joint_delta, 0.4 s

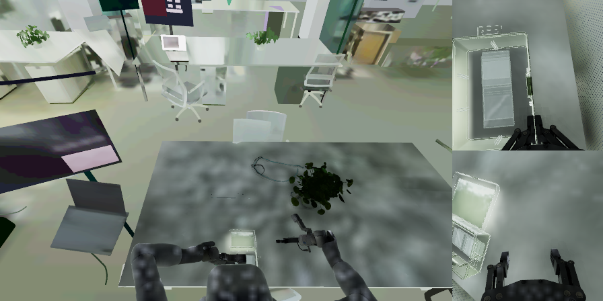R joints 30 57 -50 -67 62 42 38, 448 -312 85, 29 57 -77, 34 -81 -48, 59. L joints -69 29 117 -92 -53 21 -14, 313 -34 42, -2 -55 -84, -100 3 0, 2. Camera -62 54 1358, 70 -3 -71, -2 -100 2

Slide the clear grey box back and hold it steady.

R399489597466630504386501 L504485495507495508504498
